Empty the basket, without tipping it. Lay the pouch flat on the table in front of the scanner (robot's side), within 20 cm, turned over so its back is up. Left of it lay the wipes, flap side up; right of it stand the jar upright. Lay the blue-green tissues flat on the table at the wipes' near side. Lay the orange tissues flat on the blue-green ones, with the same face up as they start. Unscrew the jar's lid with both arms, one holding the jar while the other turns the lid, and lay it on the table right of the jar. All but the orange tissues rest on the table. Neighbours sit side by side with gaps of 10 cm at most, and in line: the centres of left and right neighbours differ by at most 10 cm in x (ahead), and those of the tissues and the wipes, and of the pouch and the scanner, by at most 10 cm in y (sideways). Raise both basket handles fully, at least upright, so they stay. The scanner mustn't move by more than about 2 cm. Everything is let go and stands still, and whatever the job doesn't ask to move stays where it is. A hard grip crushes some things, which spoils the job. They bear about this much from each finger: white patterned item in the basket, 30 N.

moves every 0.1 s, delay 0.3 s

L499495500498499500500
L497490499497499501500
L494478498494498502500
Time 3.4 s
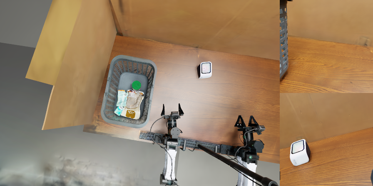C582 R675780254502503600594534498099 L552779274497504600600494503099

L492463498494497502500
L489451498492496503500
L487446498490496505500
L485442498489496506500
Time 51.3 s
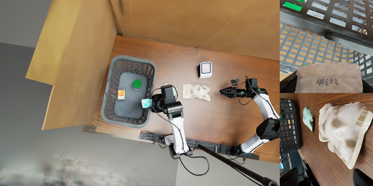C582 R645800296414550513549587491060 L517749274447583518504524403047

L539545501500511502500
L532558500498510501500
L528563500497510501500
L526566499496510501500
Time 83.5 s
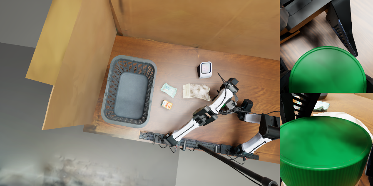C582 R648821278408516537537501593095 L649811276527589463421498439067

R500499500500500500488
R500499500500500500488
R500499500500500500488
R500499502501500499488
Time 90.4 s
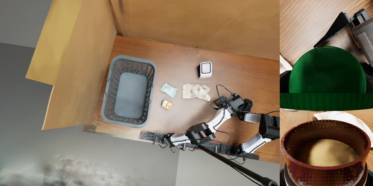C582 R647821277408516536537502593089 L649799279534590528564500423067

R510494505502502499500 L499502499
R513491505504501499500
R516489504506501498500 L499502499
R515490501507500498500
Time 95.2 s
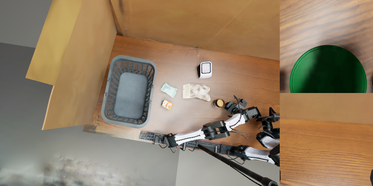C582 R719798269502517599600502498098 L679827272521590539586502450095

L504459497501500495500
L504446496502501494500
L504432494504499492500
L505421494507497491500
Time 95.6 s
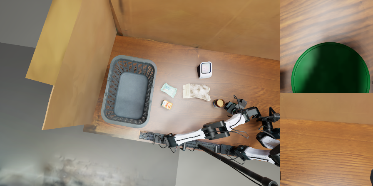C582 R719798269502517599600502498098 L678827271519591538587503450095

L493428503511493493500
L480440514515489495500
L459451530517485499500
L445459541518482502500
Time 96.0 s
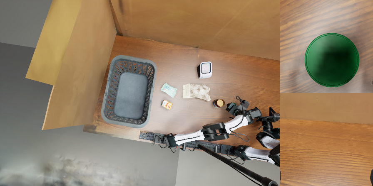C582 R719798269502517599600502498098 L676816269518590539587504451095

L437460550519480502500
L431458556521479501500
L427458556521479502500
L426459553520480503500
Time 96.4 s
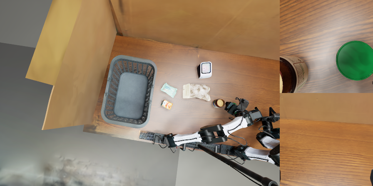C582 R719798269502517599600502498098 L665806275510584553592512463095

L425461551520480503495
L424464550519480504495
L422465547519480505492
L422465546519481506492
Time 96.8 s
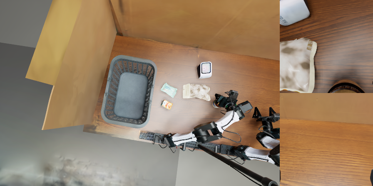C582 R719798269502517599600502498098 L644799292495573568597520486095

L420465543518481507492
L419465541517481508492
L419465538517481508492
L419465536516481509492
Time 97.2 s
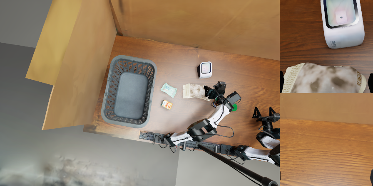C582 R719798269502517599600502498098 L621793308476560576597523511084

L418466533515480510492
L418466531514480510492
L417467528514479510492
L418468526513479510492
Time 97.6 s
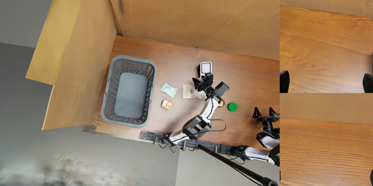C582 R719798269502517599600502498098 L597786323457546578590523536072

L418471523511478511492
L418477521509478511492
L419483521507478511492
L421485521506478510492
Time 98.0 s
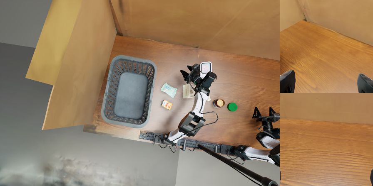C582 R719798269502517599600502498098 L572777336438528573578516560060

L430484518506479509492
L438482514506481508492
L450485508505483507492
L457488504504484506492
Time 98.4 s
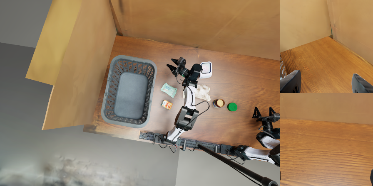C582 R719798269502517599600502498098 L546772345420514559560509580049

L468491497503485505492
L475493492503486504492
L481495488500490503492
L484496487498494503492
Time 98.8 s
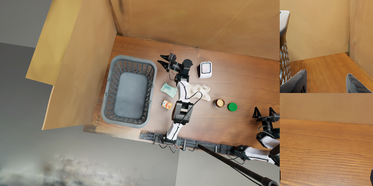C582 R719798269502517599600502498098 L530768349410504544544502590037

L488497490497497502492
L491500492495498502492
L494497494497499501492
L494496494497499501492
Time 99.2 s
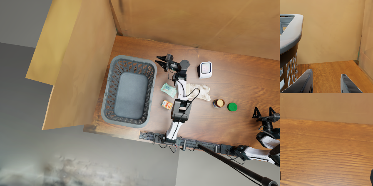C582 R719798269502517599600502498098 L525767347407500536536498593025

L495496494498499501492
L494496494498499501494
L495494495499499500495
L496491497501499500495
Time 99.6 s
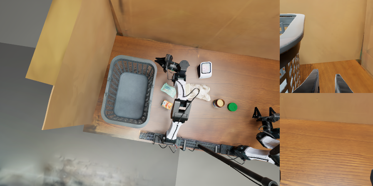C582 R719798269502517599600502498098 L525768347406500535535500594013

L498490497502500500495
L500490498
L500494499
L500498500
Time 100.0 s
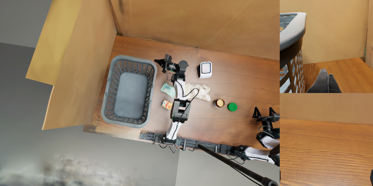C582 R719798269502517599600502498098 L523769346406501535535504594000

L501501501500500500506
L501501501
L497501498
L494501495
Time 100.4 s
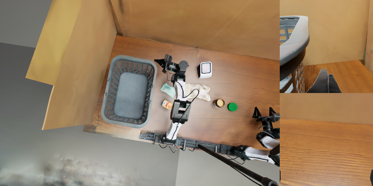C582 R719798269502517599600502498098 L523767345406500534534502594000

L491500491
L489498490
L490497491
L492498493
L494499496
L495500497
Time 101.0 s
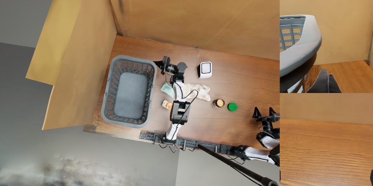C582 R719798269502517599600502498098 L520767342405500533533502595000

L498496499
L500492501
L500487501
L499483501
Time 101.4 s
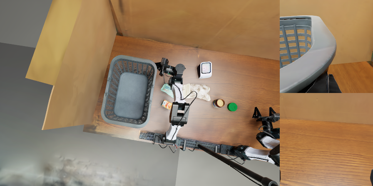C582 R719798269502517599600502498098 L518767339405500533533502595000

L499478501
L499474501503500500500
L499471501504500499500
L499470501504500499500
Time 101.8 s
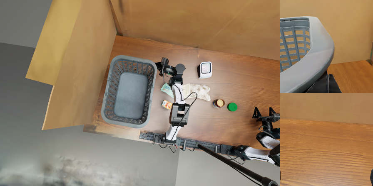C582 R719798269502517599600502498098 L518766340406501535535505594000

L499467501506499499500
L499464500507499499500
L499458496507499499500
L498453493506499499500
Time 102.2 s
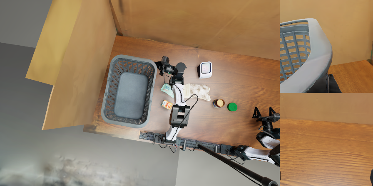C582 R719798269502517599600502498098 L518761340406502535535508593000

L496448482507500499500
L495444472508500499500
L493447463507501499500
L492456458504501499500
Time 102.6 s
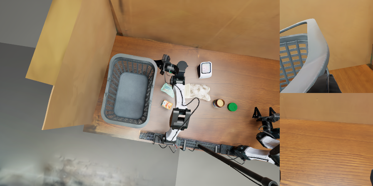C582 R719798269502517599600502498098 L518752339406502535535508593000

L491467457
L491473458501501499500
L492479459
L492483460501502499500
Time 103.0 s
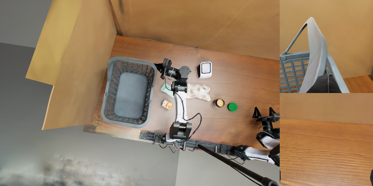C582 R719798269502517599600502498098 L516734326407500536536502593000

L493490466
L494495471
L495501479
L496504485
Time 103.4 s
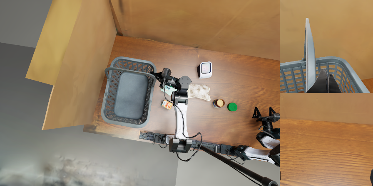C582 R719798269502517599600502498098 L513725310407500536536502593000

L497506490
L498507493
L499507498
L500507502
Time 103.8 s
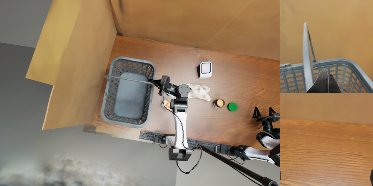C582 R719798269502517599600502498098 L511722301407500536536501593000

L499508504
L499508504
L499508504
L500508504
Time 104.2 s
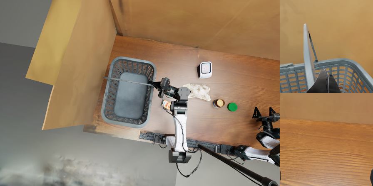C582 R719798269502517599600502498098 L511722298407500537537500593000

L499507504
L499506503
L499505503
L500505503
L500504502
L500504502
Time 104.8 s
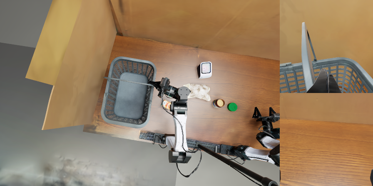C582 R719798269502517599600502498098 L511722299408500538538500592000

L500504502
L500502501
hold
hold
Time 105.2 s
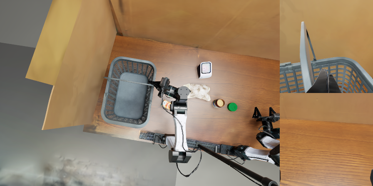C582 R719798269502517599600502498098 L511723299408500538538500592000

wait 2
L506500499
L512500498
L524500496
L533499495
L533493491503503500500
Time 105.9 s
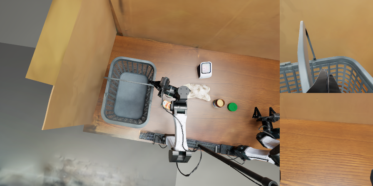C582 R719798269502517599600502498098 L511724300408501538538502592000

L527490487504506500500
L514484476504509500500
L504475466506511500500
L489474461507513500500
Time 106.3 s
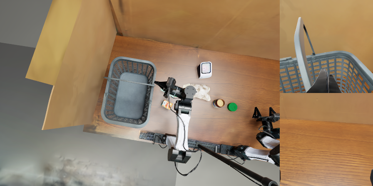C582 R719798269502517599600502498098 L520726299408501539539505592000

L478480463506514501500
L469492470504515502500
L467498478503517502500
L470502487502518502500
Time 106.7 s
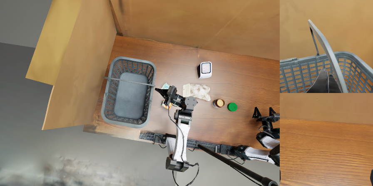C582 R719798269502517599600502498098 L518722287410500544544502590000

L474502494502519502500
L479503498502520502500
L481503499502520502500
L483502498503520502500
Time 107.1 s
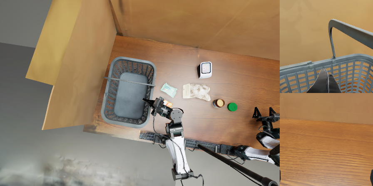C582 R719798269502517599600502498098 L502724274411499546546501589000

L484500497504520502500
L486499495504520502500
L487498494504520502500
L487499493504520503500
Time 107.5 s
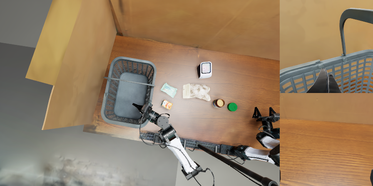C582 R719798269502517599600502498098 L488731268414502551551502586000

L487501492503520503500
L488506488502521502500
L489507485502521502500
L492509480501522502500
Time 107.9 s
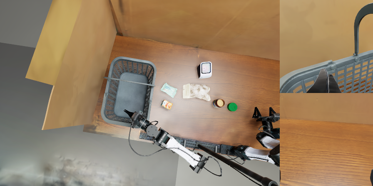C582 R719798269502517599600502498098 L476734260417501556556500583000

L495510478501522502500
L498517473500523502500
L499523470500524502500
L502532474499524502500
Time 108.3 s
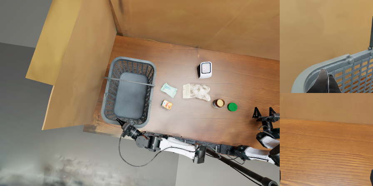C582 R719798269502517599600502498098 L465740247422502562562498578000

L505538480499524501500
L510536493499524502500
L511531501498522503500
L513520511498520505500
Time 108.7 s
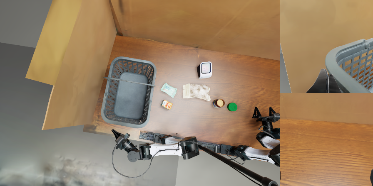C582 R719798269502517599600502498098 L459751232429502571570496571000

L513511516499518506500
L513502520499514506500
L512498522499510504500
L510494519499508504500
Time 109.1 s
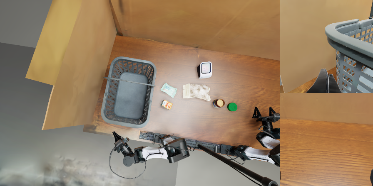C582 R719798269502517599600502498098 L459764229441502581581495559000

L508491513499506505500
L506490509499505505500
L506490508499505505500
L506490508499505505500
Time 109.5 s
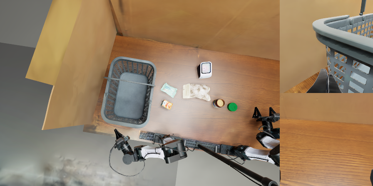C582 R719798269502517599600502498098 L460766232446502584584494554000

L506490508499505505500
L505491507499504504500
L504492505499503503500
L502493503499502503500
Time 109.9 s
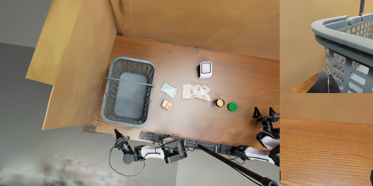C582 R719798269502517599600502498098 L460766233447501584584496553000

L501494501
L499496500
L499496500
L498497500
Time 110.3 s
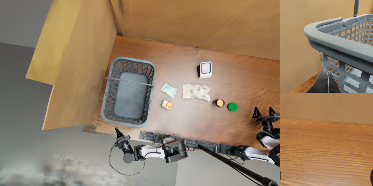C582 R719798269502517599600502498098 L462765235449501586586497551000

L499498500
hold
hold
hold
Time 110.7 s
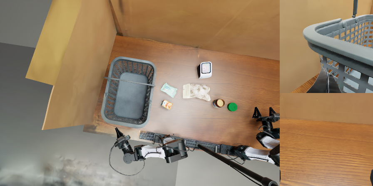C582 R719798269502517599600502498098 L462764235450500587587498550000

L499500505
L500500510
L499500513500500500500
L498501513
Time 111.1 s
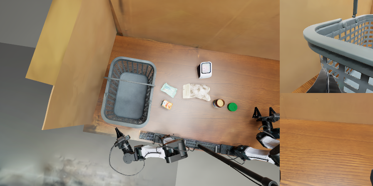C582 R719798269502517599600502498098 L462764235450500587587499550000

L498503510
L497503508501498499500
L498500504
L499496502
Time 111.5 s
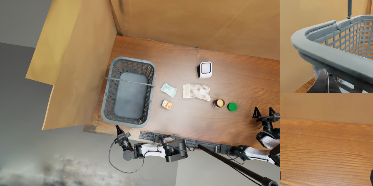C582 R719798269502517599600502498098 L463763240453500588588500547000

L500492501
L500486501
L500481501
L500477501
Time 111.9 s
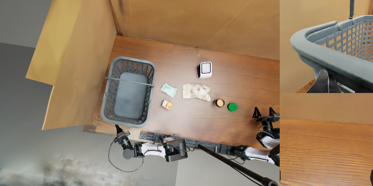C582 R719798269502517599600502498098 L462763241451500587587499549000

L501478501
L501480501
L501478502
L502475503
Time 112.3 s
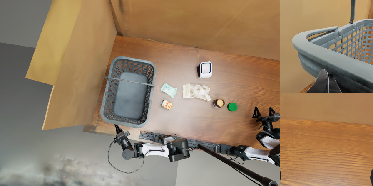C582 R719798269502517599600502498098 L462758241451500587587499549000

L503467509500501500500
L504461515
L505454523500504502500
L506452529500506503500
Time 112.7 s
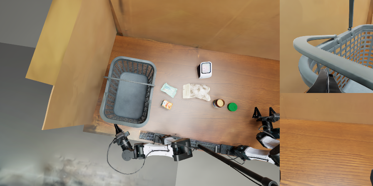C582 R719798269502517599600502498098 L462752242451501587587498549000

L507455536501509501500
L507458539501511501500
L507465543501511500500
L504473545501510498500
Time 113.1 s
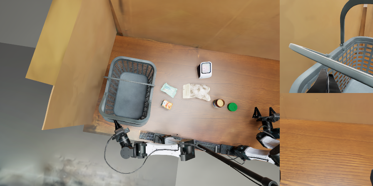C582 R719798269502517599600502498098 L464736250457501590590499543000

L502484548500508496500
L500489549500506496500
L498495543500503497500
L496500537500500497500
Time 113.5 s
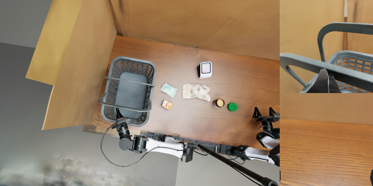C582 R719798269502517599600502498098 L469723264469499595595503531000

L493505529500497496500
L492507525500496496500
L490508519500496496500
L490508516500496496500
